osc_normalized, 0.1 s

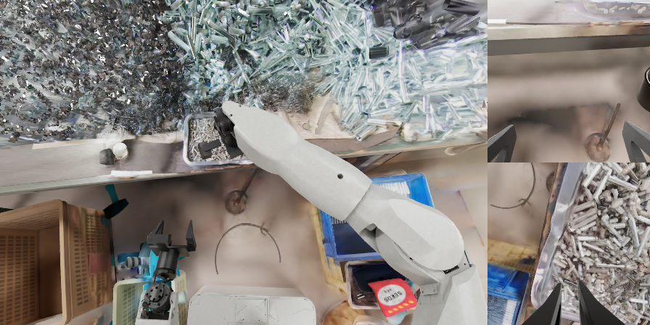R 662 60 634, -1 -1 -100, 91 42 -2, 15. L 435 244 555, 92 0 -40, 2 -100 3, 89. Camera 398 8 1378, 28 4 -96, 4 -100 -3

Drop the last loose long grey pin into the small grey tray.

[0.009, 0.004, -0.018, 0.000, 0.000, 0.000, 0.66, 0.000, 0.000, 0.000, 0.000, 0.000, 0.000, -0.98]
